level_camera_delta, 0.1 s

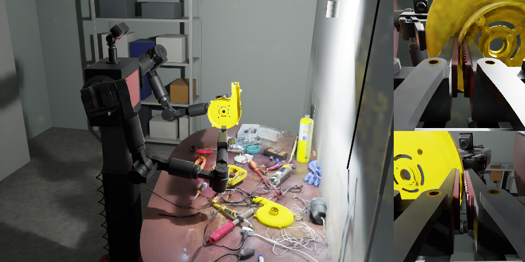R 130 634 1763, 9 -13 99, 4 99 13, 5. L 131 600 1809, -11 -17 -98, 2 -98 17, 4. Camera 904, 0 34 94, 100 0 0

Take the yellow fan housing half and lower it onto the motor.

R500500500500500500495 L503497501500500501496
